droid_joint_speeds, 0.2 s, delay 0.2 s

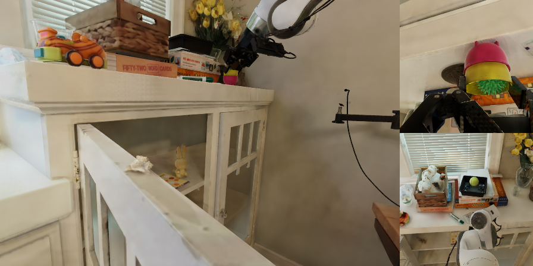R joints -45 4 16 -120 -22 168 24, 635 -336 55, 57 -37 -73, 55 84 0, 56. Camera 383 491 -33, 40 -89 -19, -91 -42 5

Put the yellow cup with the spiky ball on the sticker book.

[0.02, 0.00, 0.02, 0.15, 0.09, -0.15, -0.07, 0.82]
